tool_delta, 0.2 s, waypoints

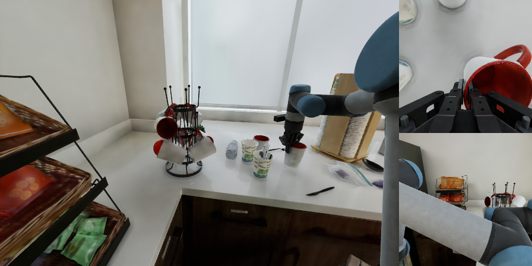R 440 357 724, 6 100 4, 95 -7 31, 5. Camera 475, 0 36 93, 100 -1 0

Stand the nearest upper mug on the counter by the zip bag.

R487510520498497501495
